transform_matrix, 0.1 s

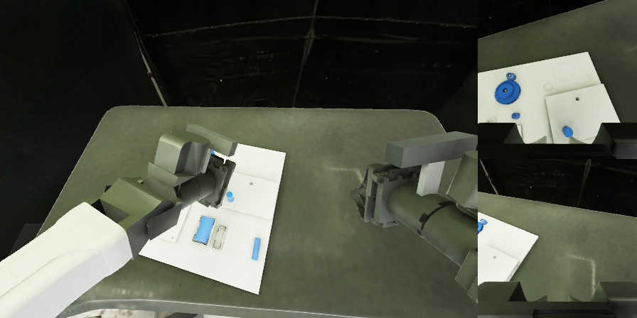R 332 -248 160, 78 12 -62, 16 -99 1, 30. L 374 47 101, 58 -32 -74, -48 -88 1, 32. Camera 189 -28 543, 51 5 -86, 1 -100 -5
right matrix: 0.612 0.158 0.775 0.332 0.104 -0.987 0.120 -0.248 0.784 0.007 -0.620 0.160; gripper: 0.030
left matrix: 0.656 -0.478 0.585 0.374 -0.351 -0.879 -0.324 0.047 0.669 0.007 -0.744 0.101; gripper: 0.032

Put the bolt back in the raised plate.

right matrix: 0.613 0.158 0.774 0.332 0.103 -0.987 0.120 -0.248 0.783 0.006 -0.622 0.159
left matrix: 0.651 -0.412 0.638 0.352 -0.293 -0.911 -0.290 0.093 0.700 0.002 -0.714 0.109
